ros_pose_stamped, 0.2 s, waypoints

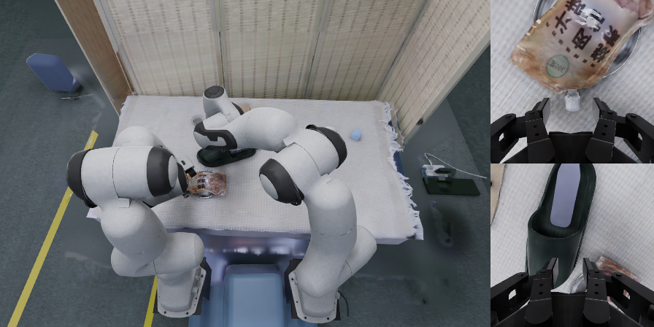R 503 124 141, 0 0 -100, -84 -54 0, 31. L 335 288 42, 4 -5 -100, -78 -62 0, 52. Camera -175 -8 1212, 48 2 -88, 3 -100 -1
right_pose: {position: {x: 0.5027, y: 0.1237, z: 0.1413}, orientation: {x: 0.877, y: -0.480, z: 0.000, w: 0.001}}
right_gripper: {position: 0.0312}
left_pose: {position: {x: 0.3349, y: 0.2878, z: 0.0422}, orientation: {x: 0.899, y: -0.436, z: 0.030, w: 0.016}}
left_gripper: {position: 0.0519}

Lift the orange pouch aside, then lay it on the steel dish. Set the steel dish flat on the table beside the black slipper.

right_pose: {position: {x: 0.5027, y: 0.1237, z: 0.1413}, orientation: {x: 0.877, y: -0.481, z: 0.000, w: 0.001}}
right_gripper: {position: 0.0314}
left_pose: {position: {x: 0.3277, y: 0.2962, z: 0.0964}, orientation: {x: 0.902, y: -0.432, z: 0.020, w: 0.010}}
left_gripper: {position: 0.0520}
